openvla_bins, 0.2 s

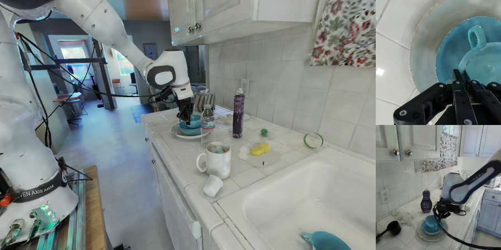R 3 -13 800, 19 81 56, 49 -57 66, 4. Camera 377, -7 -92 -38

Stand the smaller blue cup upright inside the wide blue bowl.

128 133 130 128 128 128 0
